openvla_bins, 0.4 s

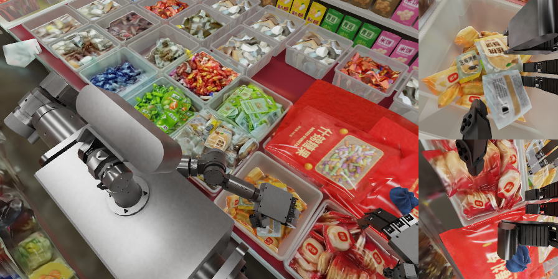R 491 306 705, -1 56 83, -8 83 -56, 102, tips -59 -38 150, -92 -154 147, -69 -175 144, -6 -90 65. L 207 268 887, -29 44 85, 95 0 32, 96, tips -59 62 142, -80 167 130, -59 194 128, -11 105 33. Camera 1009, 0 -54 -84

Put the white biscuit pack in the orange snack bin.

128 128 128 128 128 128 215 128 128 128 128 128 128 128 128 128 128 128 128 125 99 93 127 125 124 199 128 128 128 128 128 128 128 128 128 128 128 128
